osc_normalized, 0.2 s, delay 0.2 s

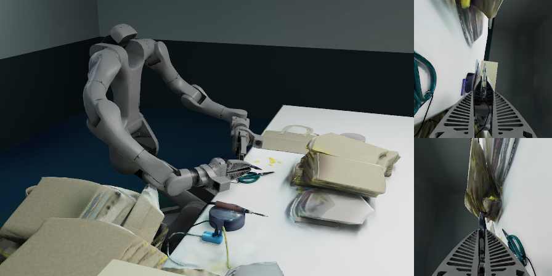R 600 -180 108, 60 80 -7, -14 2 -99, 10. L 560 -110 115, 30 -95 -8, 15 -3 99, 40. Camera 998 -1730 808, -32 88 -34, 94 34 0

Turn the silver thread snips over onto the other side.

[0.002, -0.001, -0.001, 0.000, 0.000, 0.000, 0.91, 0.006, 0.000, 0.006, -0.003, -0.004, 0.003, 0.35]
